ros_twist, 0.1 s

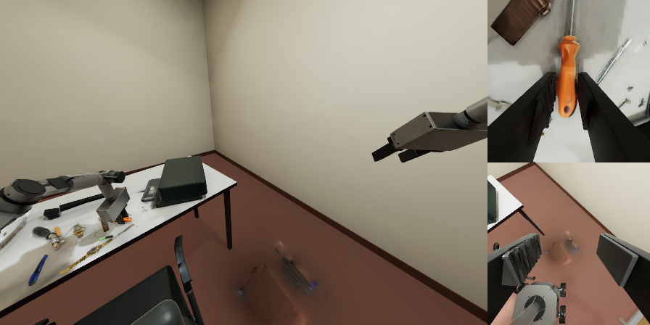R 545 -442 461, 65 3 -76, 0 -100 -4, 72. L 725 629 20, 16 12 -98, 99 4 16, 25. Base. Camera 121 0 648, 90 0 -44, 0 -100 0

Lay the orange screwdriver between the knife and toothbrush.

right_twist: {linear: {x: 0.000, y: 0.000, z: 0.000}, angular: {x: 0.00, y: 0.00, z: 0.00}}
right_gripper: {position: 0.071}
left_twist: {linear: {x: -0.058, y: -0.003, z: 0.014}, angular: {x: -0.01, y: 0.09, z: 0.01}}
left_gripper: {position: 0.000}
cmd_vel: {linear: {x: 0.000, y: 0.000}, angular: {z: 0.00}}
